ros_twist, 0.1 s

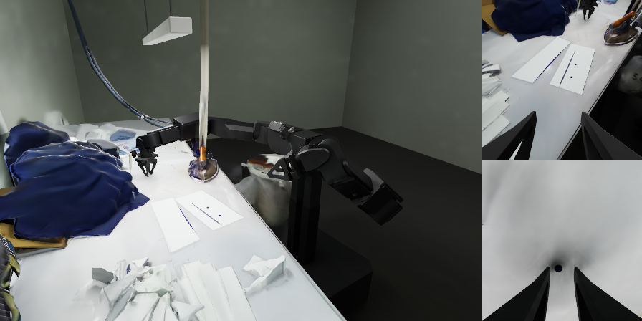R 697 -401 18, 0 -2 -100, -87 -49 1, 26. L 522 365 251, 38 -77 -51, -90 -44 0, 50. Base. Camera 1053 998 585, -51 -79 -34, -84 54 0

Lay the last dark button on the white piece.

right_twist: {linear: {x: -0.001, y: 0.001, z: -0.024}, angular: {x: 0.00, y: 0.00, z: 0.00}}
right_gripper: {position: 0.027}
left_twist: {linear: {x: 0.000, y: 0.000, z: 0.000}, angular: {x: 0.00, y: 0.00, z: 0.00}}
left_gripper: {position: 0.050}
cmd_vel: {linear: {x: 0.000, y: 0.000}, angular: {z: 0.00}}
